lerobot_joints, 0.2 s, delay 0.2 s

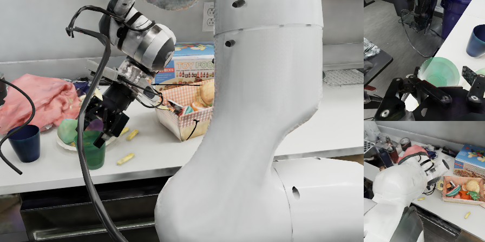R joints 2 23 12 -114 42 108 46, 464 286 277, -45 62 -64, 81 58 -1, 88. Camera -262 130 727, 86 -10 -49, -12 -99 0
{"j1.pos": 1.9, "j2.pos": 22.5, "j3.pos": 12.0, "j4.pos": -114.2, "j5.pos": 42.3, "j6.pos": 107.6, "j7.pos": 45.5, "grip.pos": 100}

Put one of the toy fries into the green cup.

{"j1.pos": 2.0, "j2.pos": 21.7, "j3.pos": 11.9, "j4.pos": -114.8, "j5.pos": 42.4, "j6.pos": 107.8, "j7.pos": 45.4, "grip.pos": 100}
